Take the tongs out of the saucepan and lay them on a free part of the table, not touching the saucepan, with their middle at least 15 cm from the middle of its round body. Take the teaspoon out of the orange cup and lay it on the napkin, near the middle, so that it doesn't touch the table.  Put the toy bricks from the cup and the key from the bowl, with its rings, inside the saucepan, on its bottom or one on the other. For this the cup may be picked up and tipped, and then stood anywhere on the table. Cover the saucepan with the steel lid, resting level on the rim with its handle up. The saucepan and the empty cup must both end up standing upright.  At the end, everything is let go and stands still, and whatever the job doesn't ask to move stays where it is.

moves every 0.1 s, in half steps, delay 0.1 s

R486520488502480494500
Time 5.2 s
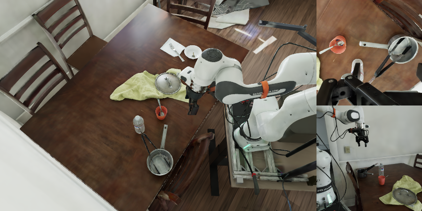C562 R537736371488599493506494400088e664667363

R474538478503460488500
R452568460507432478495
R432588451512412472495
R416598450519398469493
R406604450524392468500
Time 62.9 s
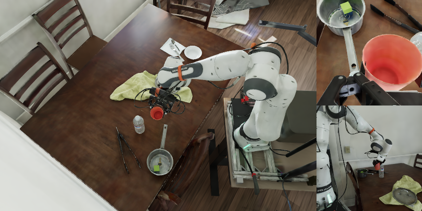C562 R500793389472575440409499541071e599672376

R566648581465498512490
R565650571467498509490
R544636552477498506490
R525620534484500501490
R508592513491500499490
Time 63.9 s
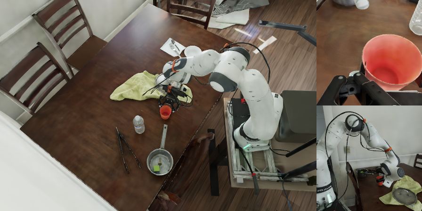C562 R512827405466556425408498540071e579694396

R510508500496502495490
R511508498496502495490
R511508498496502495517
R508506498496502495517
R507504497498502496517
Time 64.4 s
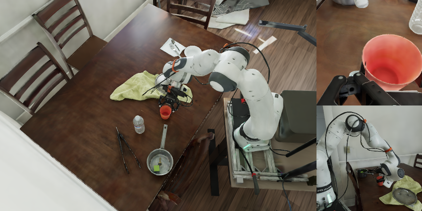C562 R512828405466556424408499540073e579694397

R504500498499500497512
R504498498
R504498498
R504498498
R504498501
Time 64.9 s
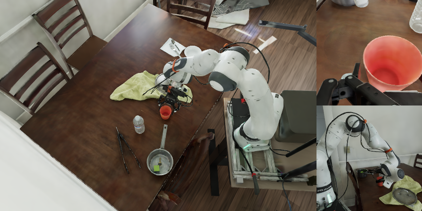C562 R513828405466555424409500541087e579695397

R504498501
hold
hold
hold
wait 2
R507472514
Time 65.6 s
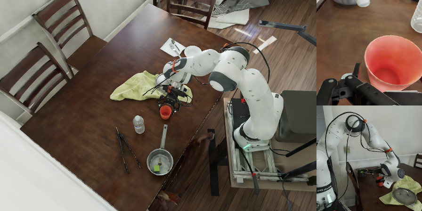C562 R513828405467556424409500540087e580694397

R514448529
R525416563507496497500
R531390589511490495500
R528406618530472491489
R519432636547458488489
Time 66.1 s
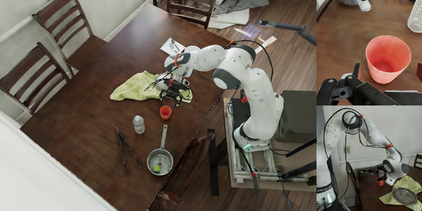C562 R517818414471561426407500536087e584690396

R508464641560446490482
R499486640566440492492
R495502642570438497484
R493508645573434504492
R495506649573432511485
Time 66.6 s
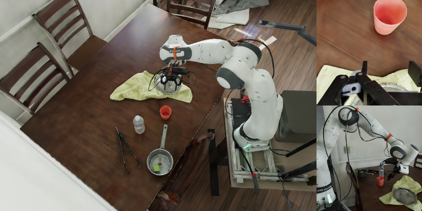C562 R521808441496586450400498505063e586686394

R497504650571430517492
R500506635561436520487
R502510618555440523494
R506524577538454516494
R507536543524466511500
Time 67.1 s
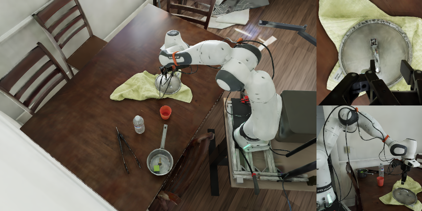C562 R521809469498599489406495467045e586685392

R503530517513478506500
R498522506507486505500
R494516501503490502500
R491512499503492502500
R491512499503492502500
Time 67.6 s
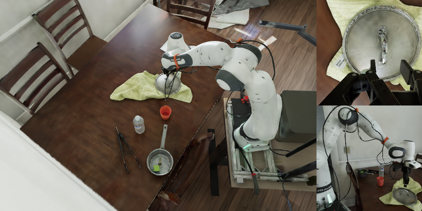C562 R522812473496600496409495459044e586685392

R493512500503492502500
R494512498502494501500
R497510498
R497508501
R497504501
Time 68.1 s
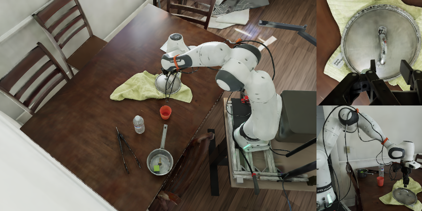C562 R522813473496600497411495455044e585686392

hold
hold
R496498499
hold
hold
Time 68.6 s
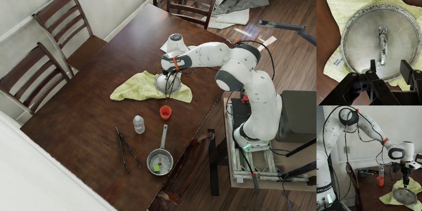C562 R521813473496600497411495455044e585686392

hold
hold
hold
R499522502
R496544502500498500500
R494570501
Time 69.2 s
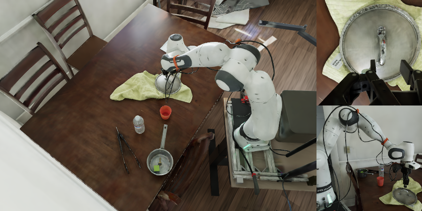C562 R521814472495600497411494455044e584687392

R493588500
R493580500
R493566503
R493538507
R494516508
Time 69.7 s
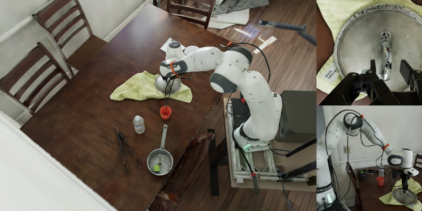C562 R521827471496600498411496455044e580692394

R494504508
R494500505
R495500504498500503493
R494502501498500503493
R497502501498500503460
